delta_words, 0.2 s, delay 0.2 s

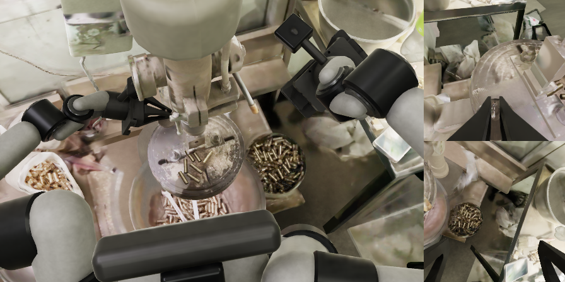R 174 584 404, -10 80 59, 70 -37 61, 89. L -99 767 426, 89 44 9, 10 0 -100, 8. Camera 1203, 0 91 42, 100 0 0

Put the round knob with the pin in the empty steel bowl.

R close 1 L left 24 up 2 near 9 tipaway 0 close 8
